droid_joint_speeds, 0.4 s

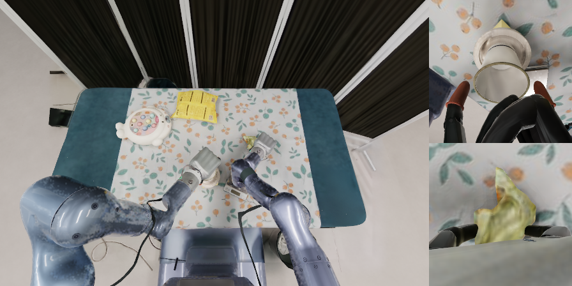R joints 82 -112 22 -33 36 61 -59, 551 -206 25, 26 31 -91, 77 -63 1, 53, tips -12 84 131, -23 130 145, -27 74 91, -40 77 73, -56 76 66. L joints -114 -75 17 -114 4 56 36, 395 16 151, -15 -22 -97, 83 -56 0, 84, tips 27 64 143, 42 143 154, 35 73 86, 44 77 67, 58 79 57. Camera 218 -13 847, 39 0 -92, 1 -100 0

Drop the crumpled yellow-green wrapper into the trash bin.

[-0.01, 0.00, 0.00, -0.01, -0.01, 0.00, 0.03, 0.94, 0.000, 0.002, -0.002, 0.000, 0.000, 0.000, 0.000, 0.000, 0.000, 0.000, 0.000, 0.000, 0.000, 0.000, 0.000, 0.11, 0.48, 0.10, -0.39, 0.29, -0.03, -0.01, 0.11, 0.000, 0.000, 0.000, 0.000, 0.000, 0.000, 0.000, 0.000, 0.000, 0.000, 0.000, 0.000, 0.000, 0.000, 0.000]
